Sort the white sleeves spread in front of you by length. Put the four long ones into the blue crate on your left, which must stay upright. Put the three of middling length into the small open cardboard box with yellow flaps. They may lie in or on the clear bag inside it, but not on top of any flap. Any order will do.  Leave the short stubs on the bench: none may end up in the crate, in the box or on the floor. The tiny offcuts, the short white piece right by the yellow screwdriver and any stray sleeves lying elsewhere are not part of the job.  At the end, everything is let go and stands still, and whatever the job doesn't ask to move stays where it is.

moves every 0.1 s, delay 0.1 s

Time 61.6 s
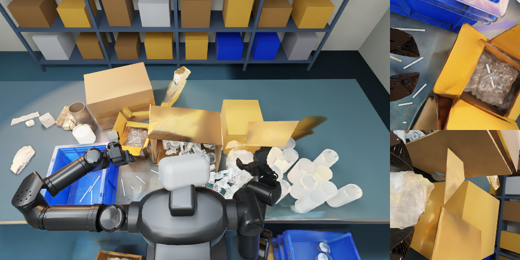C556 R576776398478556580595495529092e567770279 L415785387501595531593488536025e362702305

L508541486488485498500
L507541488489485499500
L508540488490485499500
L508538489491484500500
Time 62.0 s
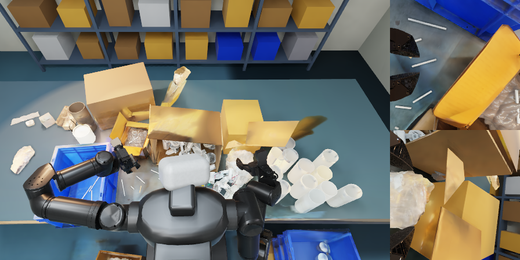C556 R576776398478556580595495529092e567770279 L418800382499599515581492558025e364703315

L507533492493486501500
L506529494495489501500
L505523496496491501500
L504518497497493501500
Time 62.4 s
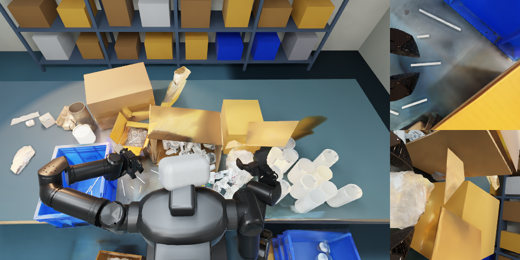C556 R576776398478556580595495529092e567770279 L421813380497600506568498573025e368705325

L503512500499495501500
L502508500499497501500
L501504500
hold
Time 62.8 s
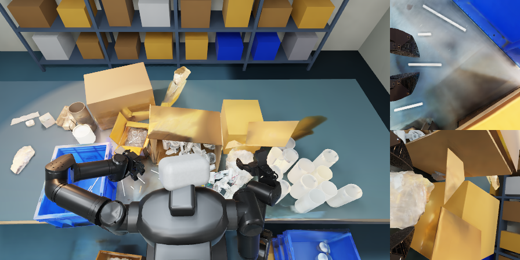C556 R576776398478556580595495529092e567770279 L422817380495600504563500578025e370707329

hold
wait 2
L500506499
L500511499
L499516498
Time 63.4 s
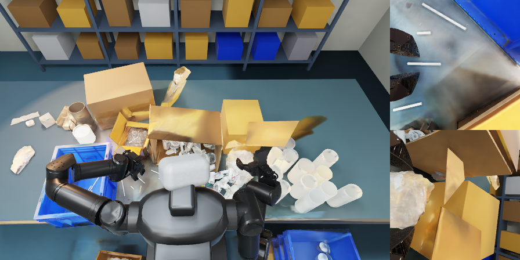C556 R576776398478556580595495529092e567770279 L422819380495600504563500578025e370708330

L498519498
L498517498
L499513498e501511499
L499508499e500511497
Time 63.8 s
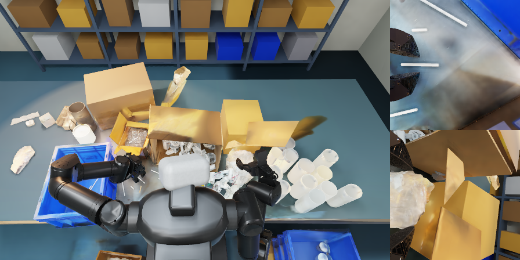C556 R576776398478556580595495529092e567770279 L422825380495600504563500578025e372710332

L500506499
L499502500
hold
hold
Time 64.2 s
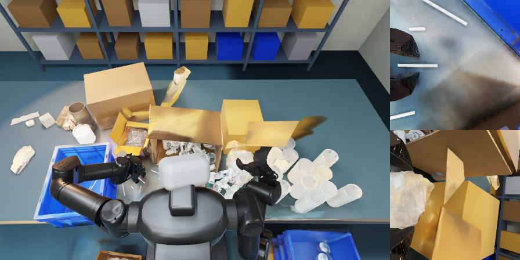C556 R576776398478556580595495529092e567770279 L421827379495600504563500578025e372712331

hold
L500500500500500500475
L500500500500500500475
L500500500500500500483
hold
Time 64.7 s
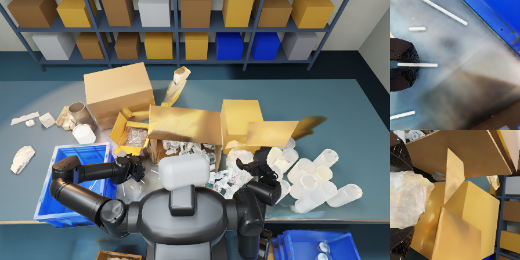C556 R576776398478556580595495529092e567770279 L421827380495600504563500578004e372712331

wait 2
L501494499
L502487498
L502476498501501500497
L501470498502503499497
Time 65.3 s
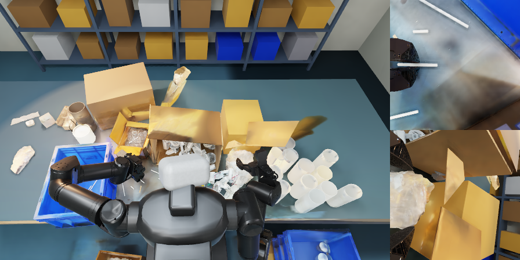C556 R576776398478556580595495529092e567770279 L422824378495600503563501578004e371711329

L497462499504508499497
L493456500506513499497
L491451502508515500497
L489447503510516502497
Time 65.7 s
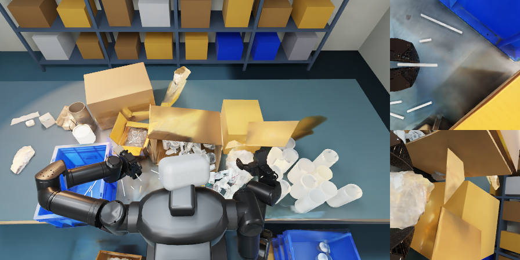C556 R576776398478556580595495529092e567770279 L420808378496599510574496567004e366706319

L490446506512516502497
L490446509513515502497
L491449521516515502497
L492453533518515502497
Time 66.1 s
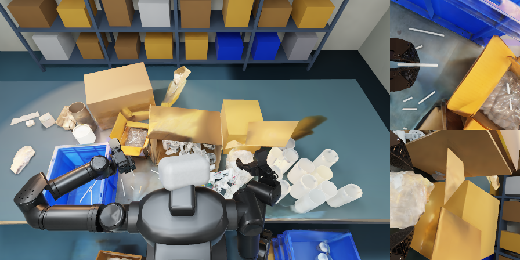C556 R576776398478556580595495529092e567770279 L416787380496596527588490546004e362703303

L494461545516517503497
L494467554514519504497
L496475561512521506497
L497481563510522509497
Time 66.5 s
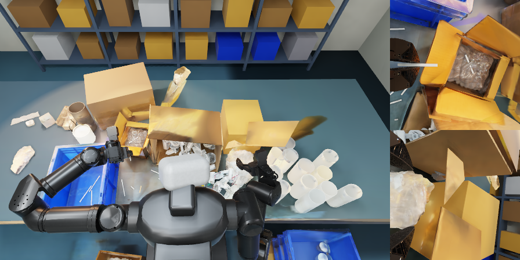C556 R576776398478556580595495529092e567770279 L413773398502588547598488517004e362701304

L498494558505522511497
L499504554502522512497
L499518546498520513497
L500528539494517514497
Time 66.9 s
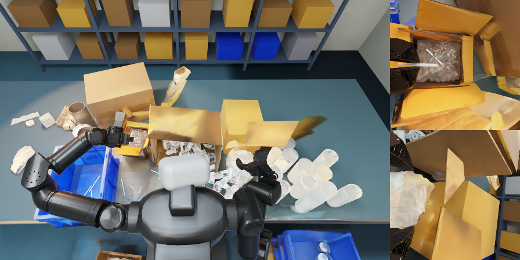C556 R576776398478556580595495529092e567770279 L412772421505585552599504484004e367696323

L500537528492514513497
L500538521492512511497
L499536510491509509497
L499531505492506508497
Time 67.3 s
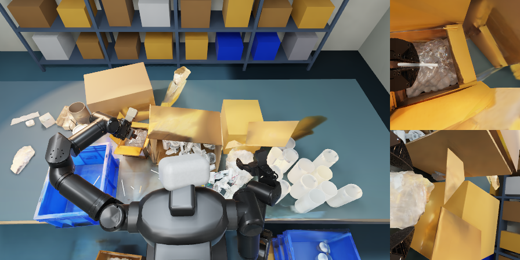C556 R576776398478556580595495529092e567770279 L411786432500591542591517463004e378694342

L499522503495504505497
L499515501497503503497
L498507500
L500503499
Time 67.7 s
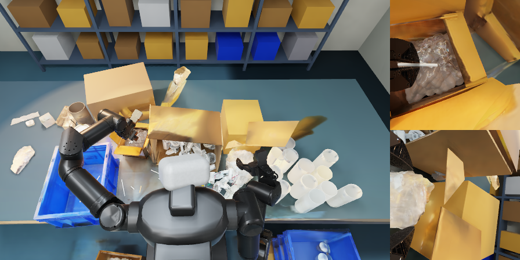C556 R576776398478556580595495529092e567770279 L411793433496593536588520457004e384695349

hold
hold
L500500500499500500523
L500499500499500500523
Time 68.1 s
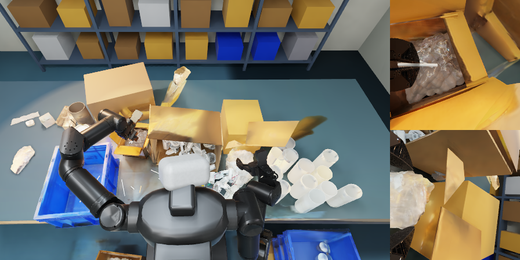C556 R576776398478556580595495529092e567770279 L411794433496593535588520456005e384695349

L501495497500503501519
L501491493501505501507
L502484487501510501500
L502479482500513502500
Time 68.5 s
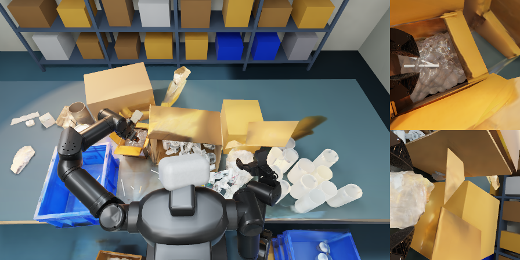C556 R576776398478556580595495529092e567770279 L411791431497593536585522451025e383693347

L504473477501516503500
L505469473502518503500
L506471468501518504500
L507474467500518505500
